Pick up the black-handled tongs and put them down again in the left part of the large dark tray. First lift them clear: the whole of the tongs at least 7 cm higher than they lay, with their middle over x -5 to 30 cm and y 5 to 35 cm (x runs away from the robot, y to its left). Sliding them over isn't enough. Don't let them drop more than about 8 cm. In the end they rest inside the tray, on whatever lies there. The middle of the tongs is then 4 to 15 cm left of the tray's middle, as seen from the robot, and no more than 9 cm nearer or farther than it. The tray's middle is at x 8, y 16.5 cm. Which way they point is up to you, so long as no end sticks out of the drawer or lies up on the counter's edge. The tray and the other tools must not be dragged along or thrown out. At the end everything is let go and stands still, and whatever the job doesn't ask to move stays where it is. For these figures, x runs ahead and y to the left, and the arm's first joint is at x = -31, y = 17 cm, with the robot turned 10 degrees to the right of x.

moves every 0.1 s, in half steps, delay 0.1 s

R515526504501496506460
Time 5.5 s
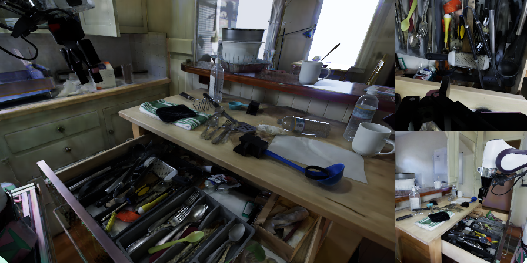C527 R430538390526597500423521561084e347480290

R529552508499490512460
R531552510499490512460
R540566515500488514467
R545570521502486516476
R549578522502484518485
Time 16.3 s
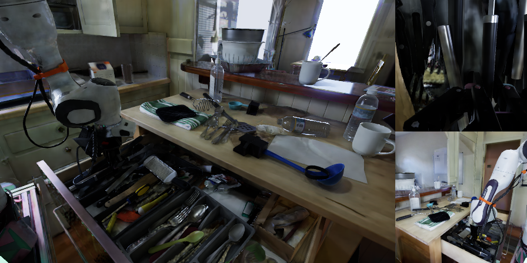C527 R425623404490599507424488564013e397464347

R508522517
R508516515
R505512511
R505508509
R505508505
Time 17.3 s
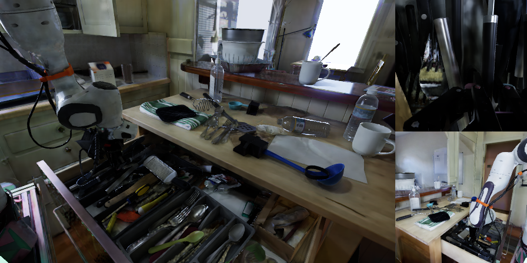C527 R426626406491599508425488565013e399466351

hold
R502500500502500500527
R502498500500500500527
R502490498500500500527
R501482496500500500518
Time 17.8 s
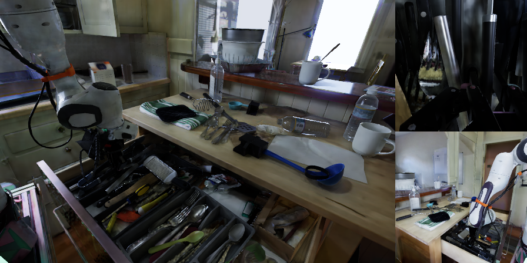C527 R426626407491599509425487565026e399466352

R503456492500500500510
R504430487
R501394478
R496366466
R488348451
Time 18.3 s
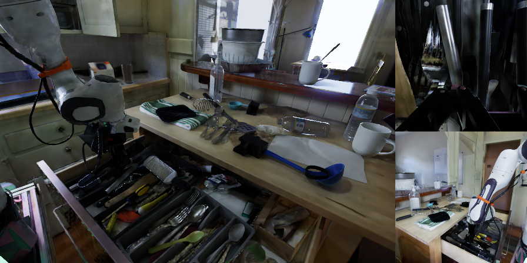C527 R429621408491599510424487564041e397464347

R482338438
R480350434
R480366432
R483412442
R486452451
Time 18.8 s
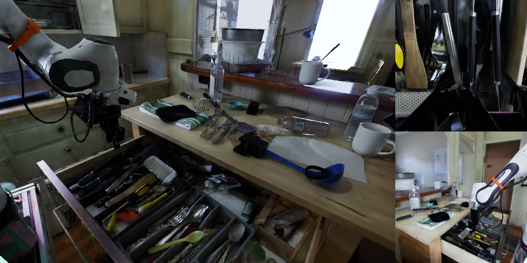C527 R428593405490599511424485563041e379461319

R489484461494502499500
R490500467492502501500
R492504471492502501500
R493504473492502501500
R495502478
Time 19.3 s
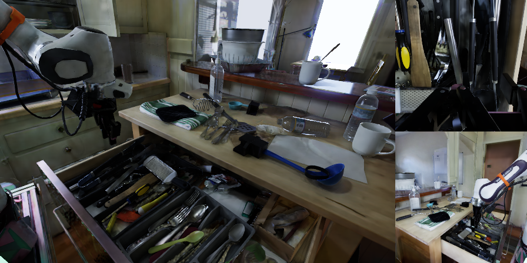C527 R427589401491599510424486563041e373462312

R494498487
R495496495
R496496499
R496498502
R496500502
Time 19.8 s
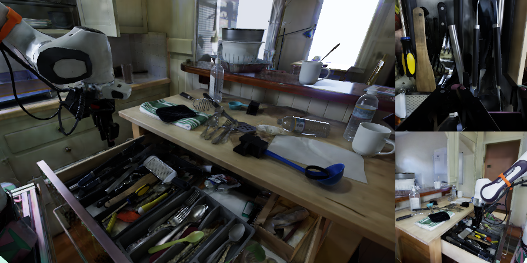C527 R427589399491599508424488564041e373463311

R498502502
R498502502
hold
hold
hold
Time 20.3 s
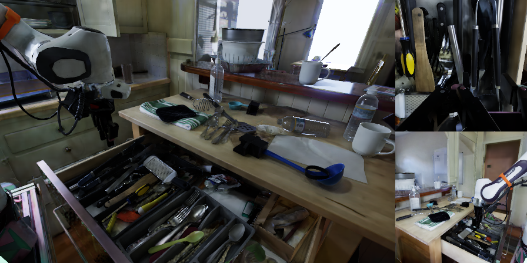C527 R427589399491599508424488564041e372463310

hold
hold
hold
hold
hold
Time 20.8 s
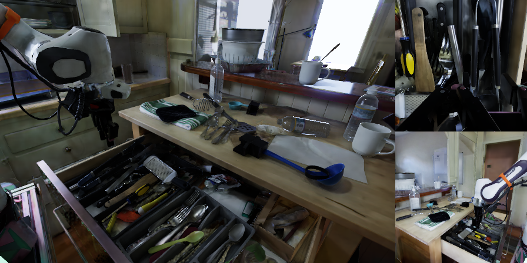C527 R427589399491599508424488564041e372463310

hold
hold
hold
hold
hold
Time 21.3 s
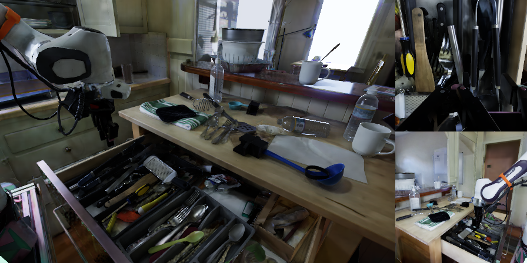C527 R427589399491599508424488564041e372463310

done
